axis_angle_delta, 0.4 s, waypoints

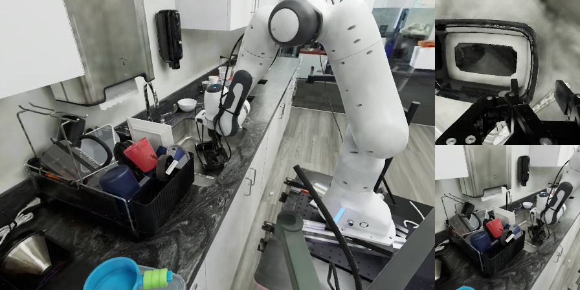R 557 -143 132, 12 -22 -97, -69 68 -24, 46. Camera 94 670 741, 42 -74 -53, -87 -49 0

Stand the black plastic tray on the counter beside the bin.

position: 0.5 -0.8 -8.3; gripper: 4.6
